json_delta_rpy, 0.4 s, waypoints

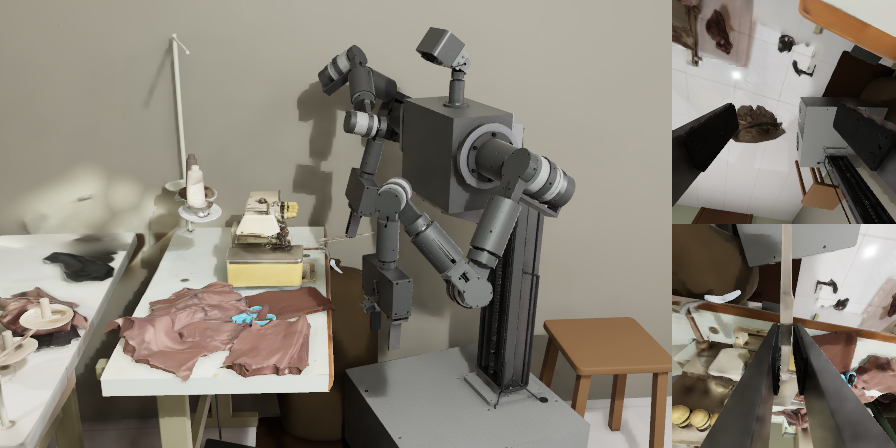R 277 -50 148, 22 -9 -97, 15 99 -5, 9. L 379 415 87, 1 1 -100, 2 -100 -1, 86. Camera 950 1679 845, -32 -88 -34, -94 34 0

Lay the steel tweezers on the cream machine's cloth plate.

{"right": {"position": {"x": 112.6, "y": 8.7, "z": -11.3}, "rotation": {"roll": 6.2, "pitch": -4.4, "yaw": -7.3}, "grip": 0.00}, "left": {"position": {"x": 0.1, "y": -0.1, "z": 0.2}, "rotation": {"roll": 0.0, "pitch": -0.1, "yaw": 0.0}}}
